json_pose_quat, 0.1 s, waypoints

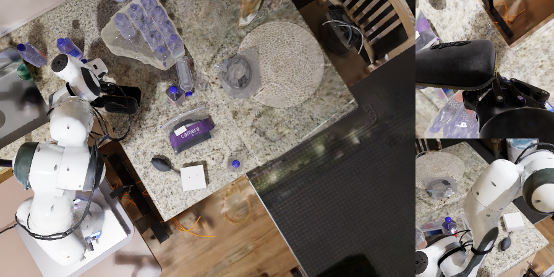R 351 393 110, 15 -16 -97, -73 65 -22, 8. Camera 506 -128 1570, 6 9 -99, 84 -55 0
{"arm": {"position": [0.351, 0.393, 0.110], "rotation": [0.037, -0.408, 0.906, -0.107], "gripper": 0.008}}

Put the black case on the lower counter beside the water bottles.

{"arm": {"position": [0.342, 0.404, 0.043], "rotation": [0.047, -0.405, 0.908, -0.099], "gripper": 0.000}}
